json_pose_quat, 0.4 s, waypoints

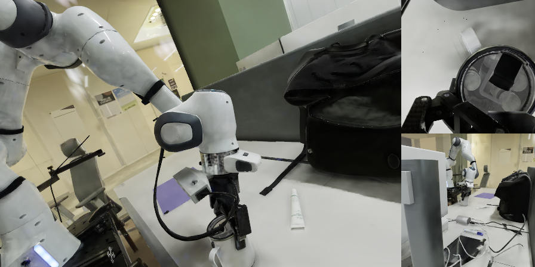R 374 -323 65, -26 6 -96, 20 98 0, 88. Camera 197 -704 415, 48 85 -21, 76 -52 -38
{"arm": {"position": [0.374, -0.323, 0.065], "rotation": [0.135, -0.101, -0.986, -0.016], "gripper": 0.088}}

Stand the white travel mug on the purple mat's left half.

{"arm": {"position": [0.375, -0.323, 0.065], "rotation": [0.135, -0.101, -0.986, -0.015], "gripper": 0.048}}
